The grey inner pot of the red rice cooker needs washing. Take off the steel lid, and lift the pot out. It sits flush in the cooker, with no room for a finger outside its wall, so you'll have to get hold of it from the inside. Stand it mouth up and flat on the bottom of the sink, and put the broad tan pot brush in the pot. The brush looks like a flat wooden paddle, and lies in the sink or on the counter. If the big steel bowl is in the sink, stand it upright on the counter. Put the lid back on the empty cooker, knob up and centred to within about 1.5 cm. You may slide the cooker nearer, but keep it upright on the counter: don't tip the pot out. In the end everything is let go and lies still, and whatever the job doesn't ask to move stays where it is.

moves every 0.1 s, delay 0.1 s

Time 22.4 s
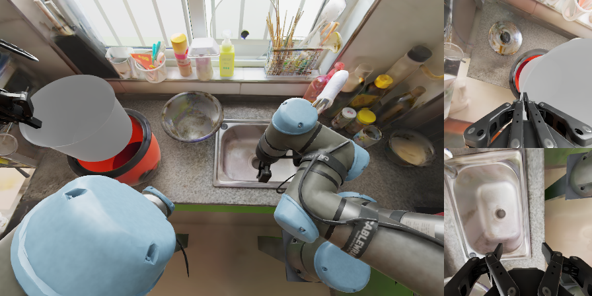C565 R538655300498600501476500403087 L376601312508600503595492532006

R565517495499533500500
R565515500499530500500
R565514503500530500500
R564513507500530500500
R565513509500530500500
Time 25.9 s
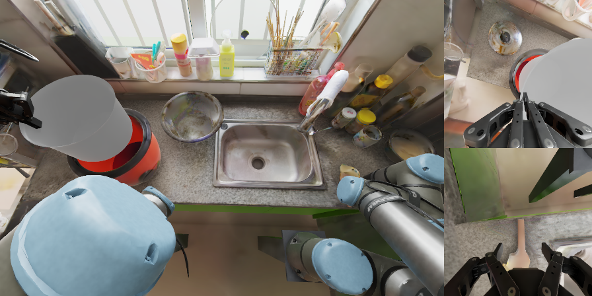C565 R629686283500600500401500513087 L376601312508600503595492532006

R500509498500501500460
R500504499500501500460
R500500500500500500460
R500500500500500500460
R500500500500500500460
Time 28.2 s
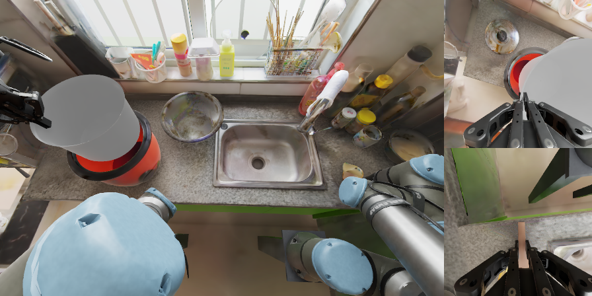C565 R628680283500600499401500511018 L389601313508600503594492534006

R476473509501478500490 L566499503499496500495
R470479511500473500490 L566499503499496499495
R469480512500474500490 L566500503500496499495
R468482511500475500490 L566500503500497499495
R469481512501475500490 L566500503500497500495
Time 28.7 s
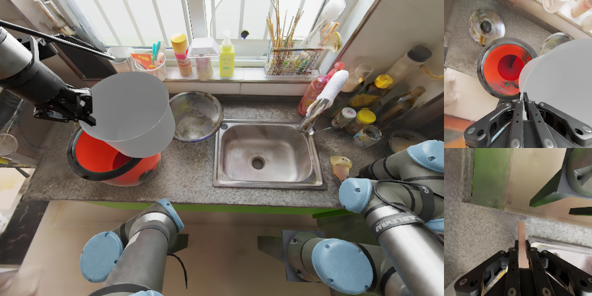C565 R615670287500600500403500474018 L419601314509600503592491539006

R469482511500475500490 L566500504500497500495
R469482511500475500490 L566500505500496500495
R475485509500481500490 L566505504500496500495
R483489507501486500490 L565508504500496500495
R492495504501494500490 L564514504501496499495
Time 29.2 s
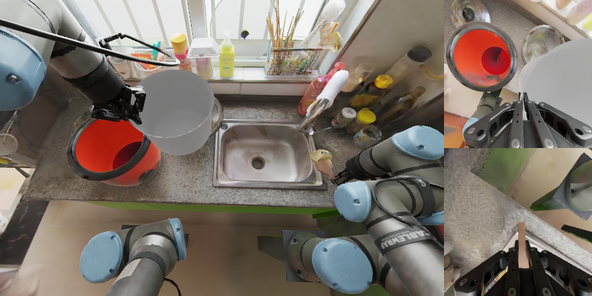C565 R603663292500600500418500443018 L452603315509600503589491545006

R497498502500497500490 L563518504500496499495
R500499501 L560525503500496499495
L559529503500496500495
L557534503500496500495
L555536503500497500495
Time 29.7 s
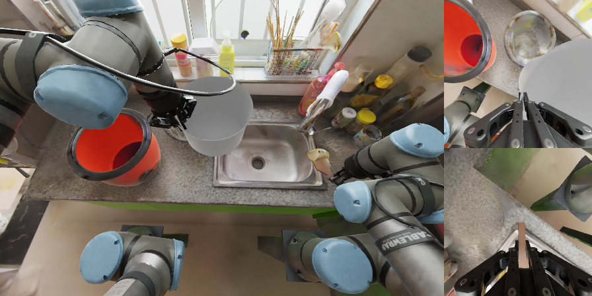C565 R602663292500600500418500442018 L476614316509600503586490550006

L553538503500497500495
L553539503500497499495
L552540503500496499495
L552542503499496499495
L548545503499496500495
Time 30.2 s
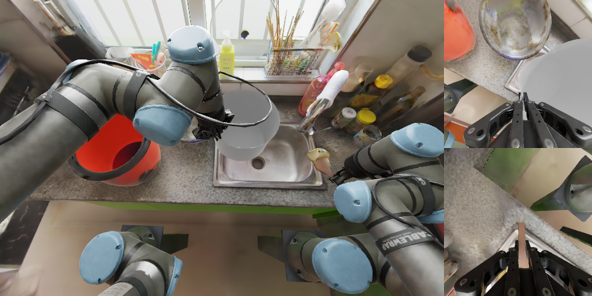C565 R602662292500600500418500442018 L500632317510599503583490555006

L545548503500496500495
L537553503
L532557503
L522561503
L517563503
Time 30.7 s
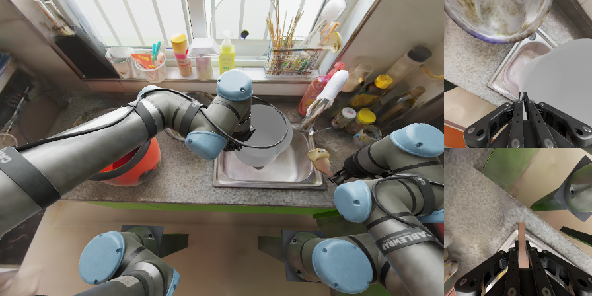C565 R602662292500600500418500442018 L517657319510599503581490558006

L511562503
L510560503
L506551502
L504545501
L502540501
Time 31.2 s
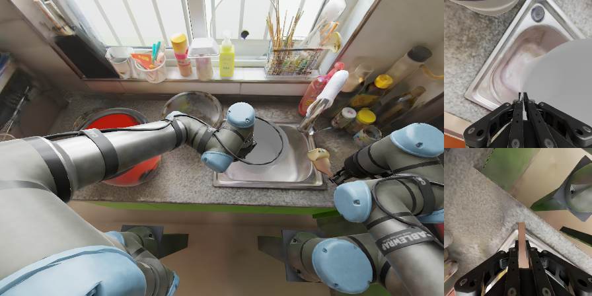C565 R602662292500600500418500442018 L521682320510599503581490558006

L502540500
L501533500
L500527500
L500519501
L500516501
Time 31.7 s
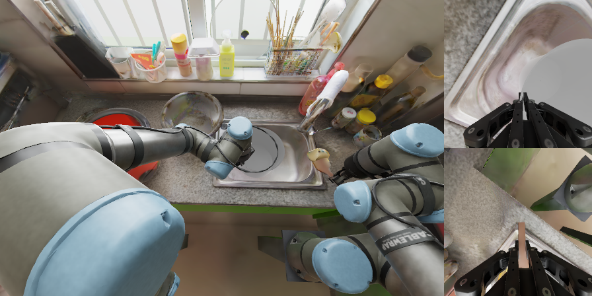C565 R602662292500600500418500442018 L521697319510599503581490558006

L500513501
L500513500
L500508501
L500504501
hold
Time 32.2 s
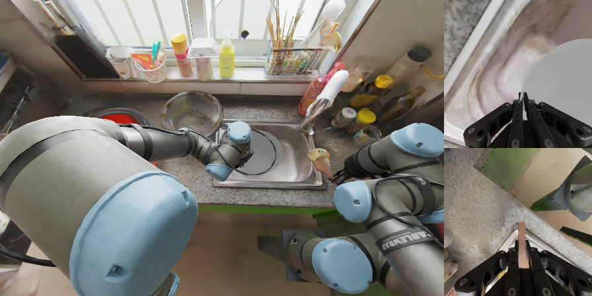C565 R602662292500600500418500442018 L521701319510599503581490558006

hold
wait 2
L500499501500500500540
L500499500500500500540
L500499500500500500540
L500499500500500500531
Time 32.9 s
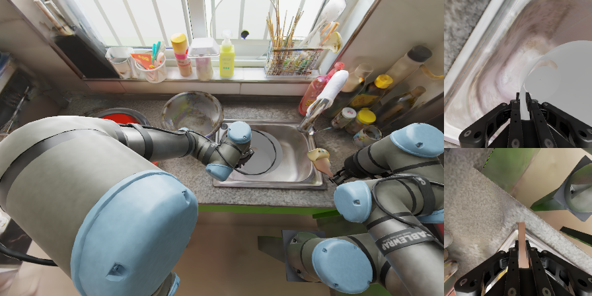C565 R602662292500600500418500442018 L521701320510599503581490558029

R490502502500498499490 L499489500500500500520
R481504505499496497490 L499480499500500500508
R461509510498492495490 L498460499
R450512514497490493490 L497448498499499500500
R440514516496487492490 L494436499
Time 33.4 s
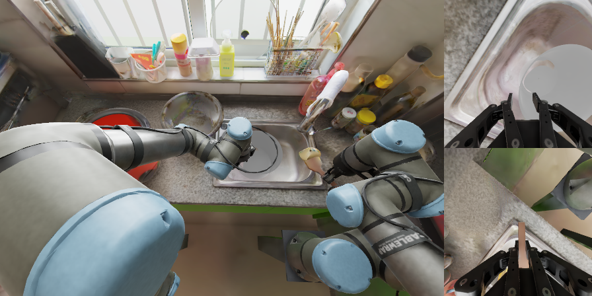C565 R590665295505600498423503436018 L520689319510599503581490558049

R440514517496487492490 L491436500
R438513518496487492490 L478441506500499500506
R437513519496488493490 L467448512499498501506
R438513520495487492490 L454459519499498501508
R439513521494486492490 L450466521
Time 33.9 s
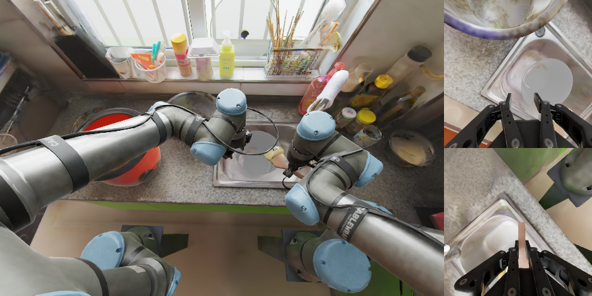C565 R563671304518598493439506421018 L510664322509600502580492560056

R443512528493484491490 L445472523
R447512535492484491490 L445473522499499500500
R474508548492484491490 L445473522
R497505556492486491490 L445471523
R516519549494489494490 L445472523500499500506
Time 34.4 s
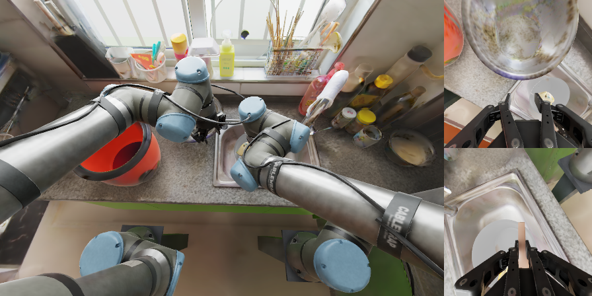C565 R545675322534593488460503408018 L484651333509600501579493561057

R516538535495493495490 L445472523500498501506
R514558515498497499490 L446472522499498501507
R509563507500499501490 L445472523
R505567500503500508490 L445472523
R503567500504500513490 L445472523
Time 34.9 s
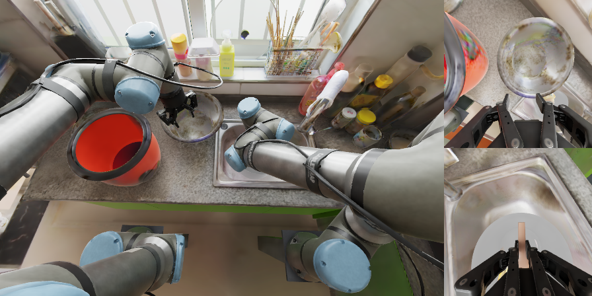C565 R550702331533594489466500406018 L457637345508600500578494562064

R502559499505500516490 L445472522499499501500
R502551499505500514490 L444472523
R501535499503500508490 L444473523499498501506
R502526499501500503490 L445473523500499500506
R501519499 L443478521499499500508
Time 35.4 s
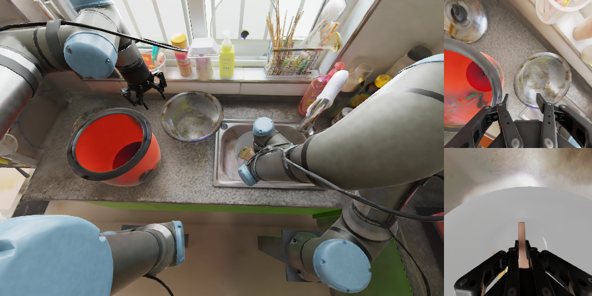C565 R551719331518598494466500406018 L434626355507600500577495564070

R501518500 L441482521
R500512499 L438492518499498501500
R500505500 L438499516
L438512512500498501505
L438518511500499501505
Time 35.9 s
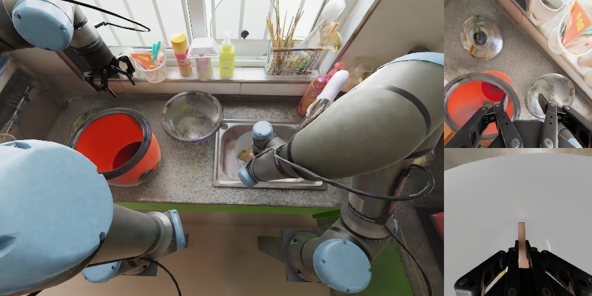C565 R551724331518598494466500406018 L407622363506600499576496565072

L441529507500498502507
L443534504
L445538502
L446539502500499501500
L446540502
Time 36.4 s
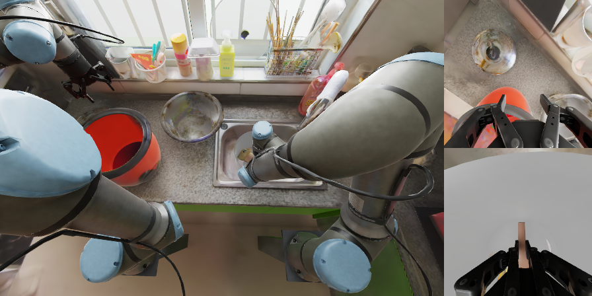C565 R551724331518598494466500406018 L381637366504600500574497567079

L446539502500498502500
L446539501499498501506
L447539501499498501506
L447540502500499501508
L446538503
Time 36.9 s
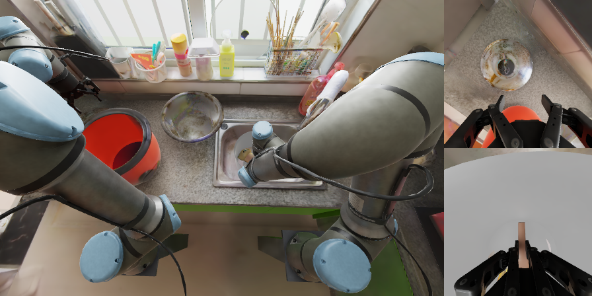C565 R551724331518598494466500406018 L356654367502600500573499569085

L455539502500499502500
L464539501
L480538501
L488537499
L496531499
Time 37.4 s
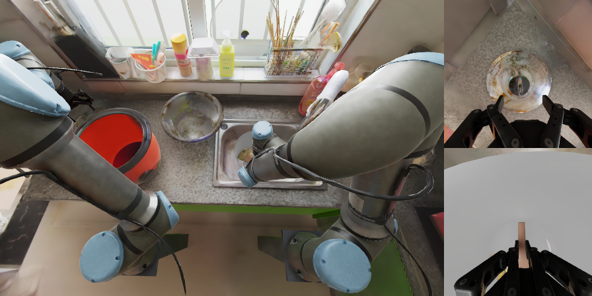C565 R551724331518598494466500406018 L342671368500600500572500569087

L498527499
L500515499
L501508499
hold
hold
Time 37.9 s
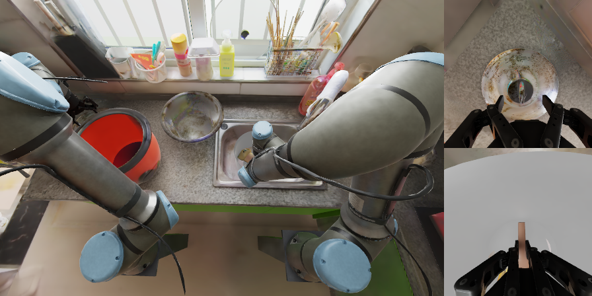C565 R551724331518598494466500406018 L341677368500600500572500569087

R500500500500500500524 L500505500
R500499500500500500524 L500509500
R500499500500500500524 L500508500500500500460
R500499499500500500515 L501504499500500500460
R497491500500500500508 L500501499500500500460
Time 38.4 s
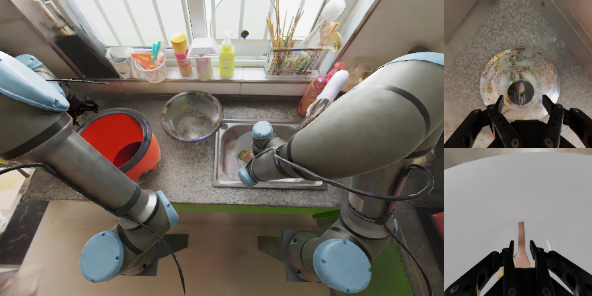C565 R551724331518598494466500406042 L341679368500600500572500569072

R494482501500500500505 L500500499500500500460
R487465501499500499518 L500500500500500500460
R483453501499500499513 L500500500500499500460
R480443499500500499528 L500500500500499500464
R482441497500500500519 L500500500500500500479
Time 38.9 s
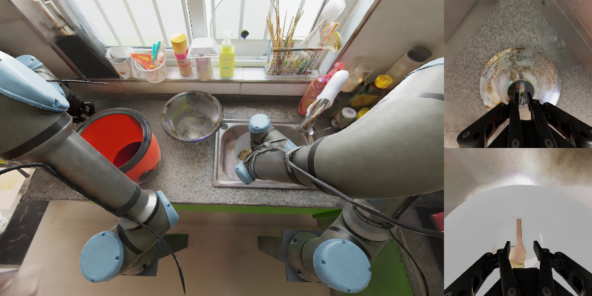C565 R546709331520598492466499406060 L341679368500600500571500570013

R483443493501500500523 L500500500500500500488
R486446491501500501511 L500500500500500500488
R490461491501500501512 L500500500500500500488
R494472493
R497488496
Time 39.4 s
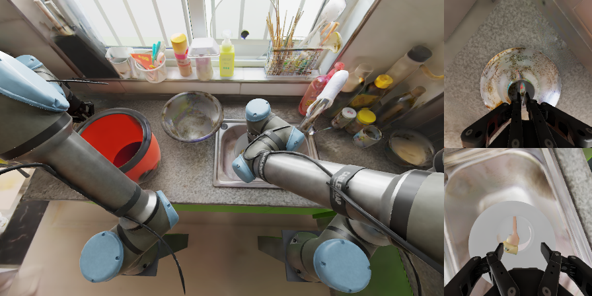C565 R541688327519598493466500406087 L341679368500600500572500570013

R498494499
hold
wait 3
L500490500
L500481500
L500460501
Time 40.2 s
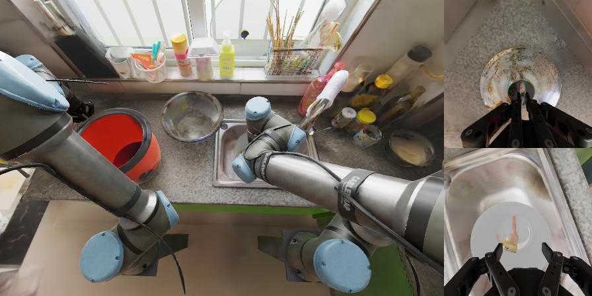C565 R540686327519598493466500406087 L341677368500600500572500570013

L499447501
L499436501
L500436500
L500435500
L500435500
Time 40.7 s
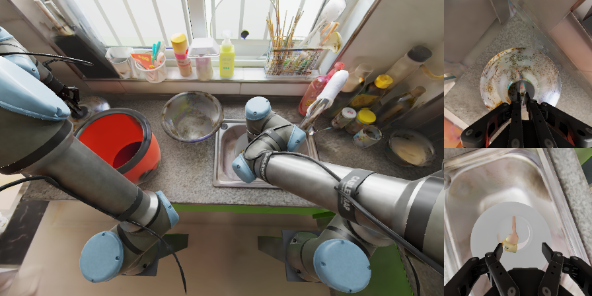C565 R540686327519598493466500406087 L341651368500600500572500570013

L502435499
L504435497
L516441489
L526447483
L541465473
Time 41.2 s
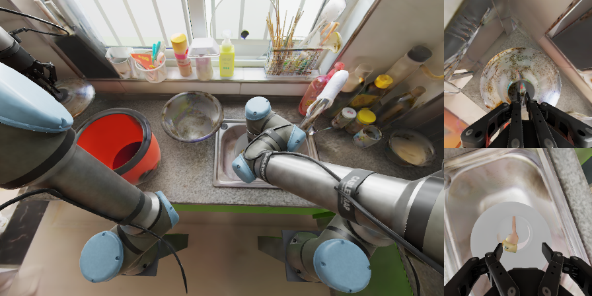C565 R540686327519598493466500406087 L346623364500600500572500570013

L548479468
L553495464
L553501464
L553505463
L553503463
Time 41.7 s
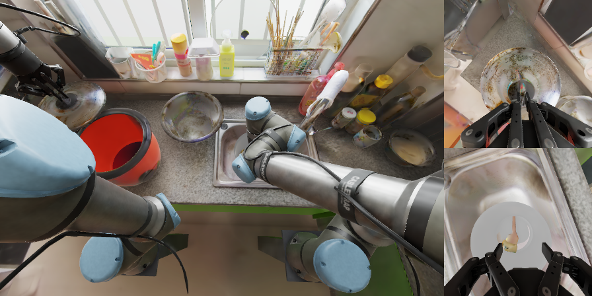C565 R540686327519598493466500406087 L368619348500600500572500570013

L551500462
L551499462
L550496459
L549493458
L541495463
